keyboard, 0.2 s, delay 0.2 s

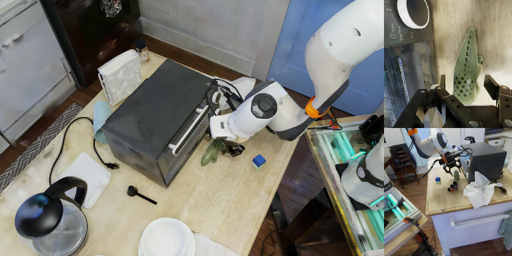R 85 912 544, -28 93 22, 75 35 -55, 66. Camera 955, 0 83 56, 100 0 0

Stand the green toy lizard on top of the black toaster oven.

> a1 f3 w1
